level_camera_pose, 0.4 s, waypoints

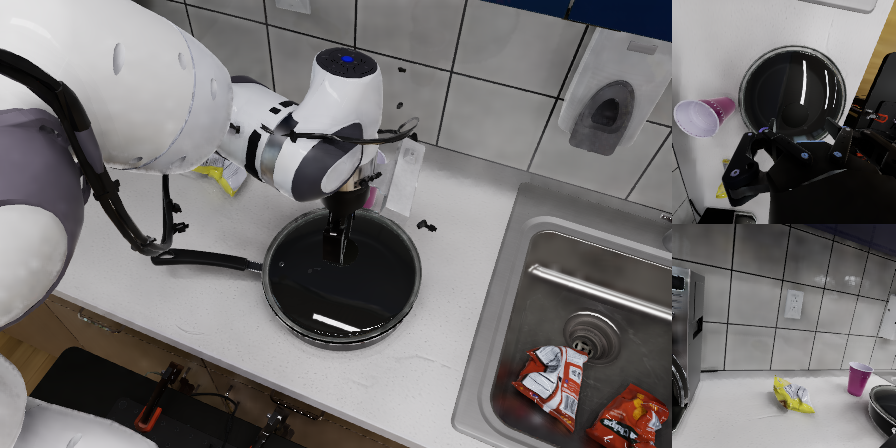R 10 714 503, 0 100 0, -23 0 -97, 87. Camera 873, 0 80 60, 100 0 0
R503678376500600500477500403087

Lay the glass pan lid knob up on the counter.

R503692377500600500477499403087
